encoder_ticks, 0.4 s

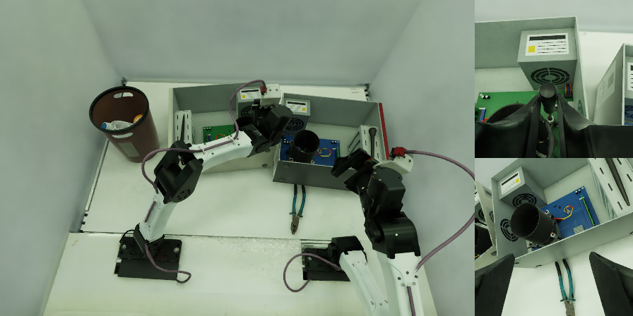R joints 9 29 50 -45 14 34, 209 -293 282, 92 -11 -38, -28 -86 -43, 88. L joints -50 123 99 -4 -58 -19, 462 -30 203, 95 18 -25, 17 -98 -7, 17. Camera -170 11 990, 48 3 -88, 6 -100 0
2147,2376,2618,1537,2211,2439,88,1477,3443,3178,2007,1386,1833,17

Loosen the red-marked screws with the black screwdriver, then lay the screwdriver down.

2147,2376,2618,1537,2211,2439,88,1477,3480,3420,1808,1364,1836,0
